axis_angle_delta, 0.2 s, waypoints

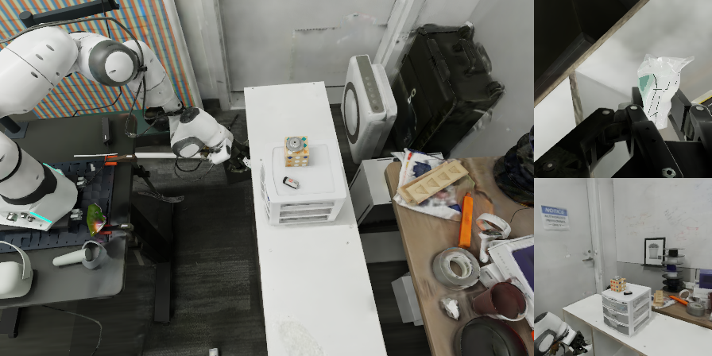R 573 221 103, 54 -11 -83, 59 76 29, 32. Camera 593 -421 1263, 3 45 -89, 100 -6 0

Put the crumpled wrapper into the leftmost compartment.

position: 5.1 1.5 -1.2; rotation: 0.27 -0.95 0.18 7.7; gripper: 0.0
